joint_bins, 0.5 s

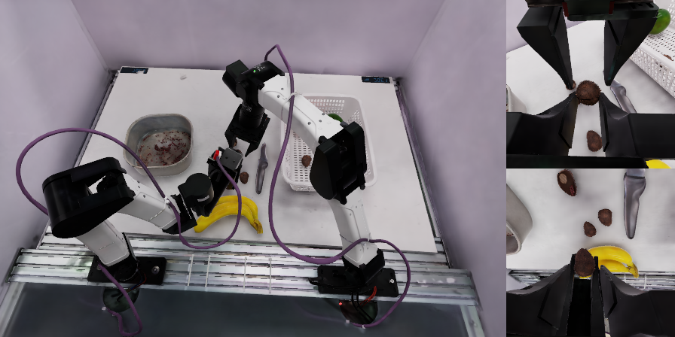R joints 40 125 124 -78 -5 59, 313 18 147, 9 18 -98, -30 -93 -20, 42. L joints -57 95 23 70 -34 10, 293 31 126, 92 -40 -2, -40 -90 -19, 30. Camera -164 -49 821, 52 3 -85, 5 -100 -1

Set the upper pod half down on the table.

130 128 128 128 128 130 128 128 128 128 128 128 128 81
